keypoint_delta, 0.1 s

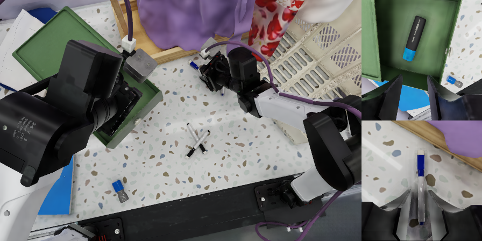R 73 740 296, -62 55 56, 67 0 74, 28. L -154 484 118, 3 89 45, 78 25 -57, 39. Camera 758, 0 98 18, 100 0 0

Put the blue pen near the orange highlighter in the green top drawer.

R497501506504501503498501496 L507497467501494521477499497
